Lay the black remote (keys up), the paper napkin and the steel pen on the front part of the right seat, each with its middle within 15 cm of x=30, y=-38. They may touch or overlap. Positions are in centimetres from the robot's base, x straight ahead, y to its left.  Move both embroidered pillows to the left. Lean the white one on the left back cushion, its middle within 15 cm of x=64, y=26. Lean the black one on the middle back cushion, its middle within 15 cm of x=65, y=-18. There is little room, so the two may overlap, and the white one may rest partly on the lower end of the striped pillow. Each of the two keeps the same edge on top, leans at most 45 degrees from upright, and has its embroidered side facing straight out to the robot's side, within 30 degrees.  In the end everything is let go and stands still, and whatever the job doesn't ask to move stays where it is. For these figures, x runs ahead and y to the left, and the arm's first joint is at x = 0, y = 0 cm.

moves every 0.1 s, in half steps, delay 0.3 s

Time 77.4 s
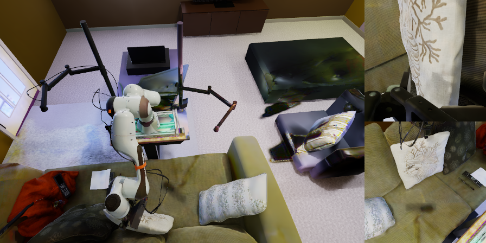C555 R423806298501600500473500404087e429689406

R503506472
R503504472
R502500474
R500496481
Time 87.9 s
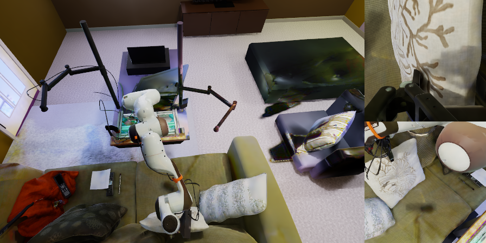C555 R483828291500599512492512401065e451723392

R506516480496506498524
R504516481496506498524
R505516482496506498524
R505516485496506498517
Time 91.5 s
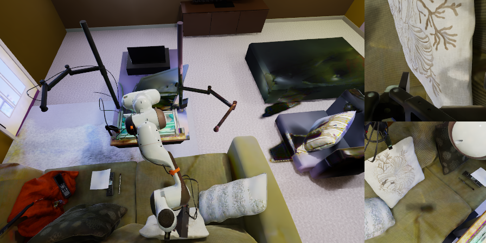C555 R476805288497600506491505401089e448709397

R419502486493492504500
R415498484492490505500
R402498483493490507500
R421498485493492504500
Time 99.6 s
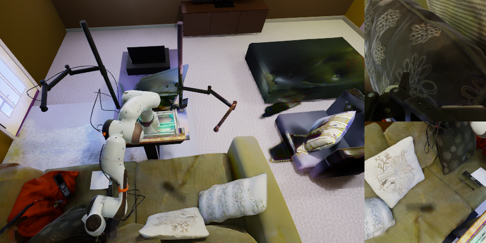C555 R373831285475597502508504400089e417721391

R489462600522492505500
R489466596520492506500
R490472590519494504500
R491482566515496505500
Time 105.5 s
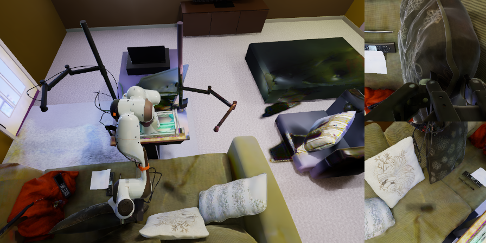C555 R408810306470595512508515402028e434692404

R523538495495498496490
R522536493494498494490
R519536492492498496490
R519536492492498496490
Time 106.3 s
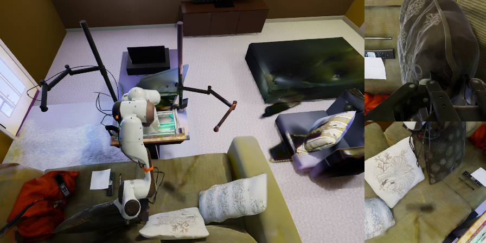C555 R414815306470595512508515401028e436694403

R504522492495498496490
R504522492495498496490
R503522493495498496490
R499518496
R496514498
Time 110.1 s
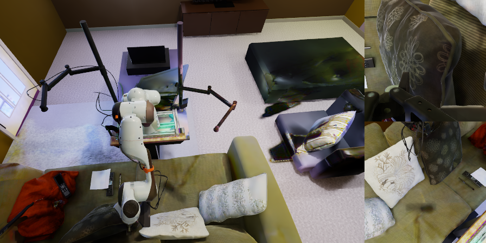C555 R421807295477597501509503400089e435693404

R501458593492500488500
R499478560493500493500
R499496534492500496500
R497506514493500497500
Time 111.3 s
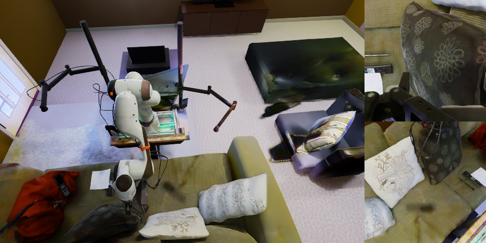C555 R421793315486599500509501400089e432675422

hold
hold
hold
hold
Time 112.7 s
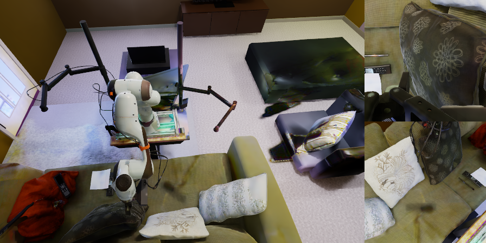C555 R421793315486599499509500400089e431675422

done
